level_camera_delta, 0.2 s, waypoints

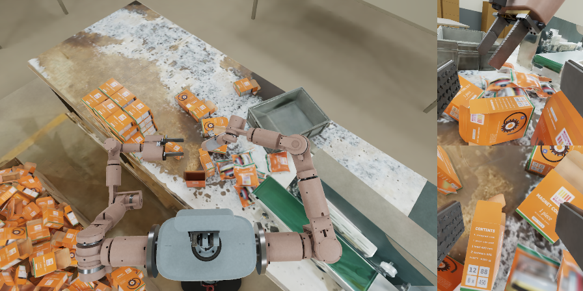R -23 1173 661, -27 86 43, 86 2 51, 73. L -174 1144 617, 100 2 5, 5 -18 -98, 82. Camera 1376, 2 88 48, 100 -2 0

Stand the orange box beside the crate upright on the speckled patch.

R485528457484510489501 L482499499533505506501
